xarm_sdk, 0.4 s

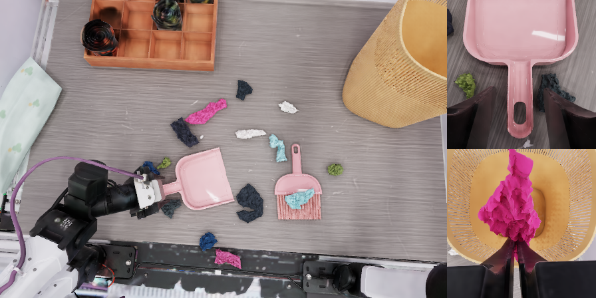R 424 -387 373, 78 -19 -60, -24 -97 0, 4. L 179 145 47, 28 -79 -54, -94 -34 0, 52. Camera 161 -1 751, 18 1 -98, 7 -100 0
right.set_servo_cartesian([424.0, -386.6, 372.7, -179.7, -53.1, -14.0])
right.set_gripper_position(42)
left.set_servo_cartesian([178.5, 144.9, 47.5, 179.8, -57.4, -70.1])
left.set_gripper_position(500)

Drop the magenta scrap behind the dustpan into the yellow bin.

right.set_servo_cartesian([452.0, -399.7, 374.1, -180.0, -56.8, -12.2])
right.set_gripper_position(0)
left.set_servo_cartesian([178.6, 144.9, 47.5, 179.8, -57.4, -70.2])
left.set_gripper_position(493)
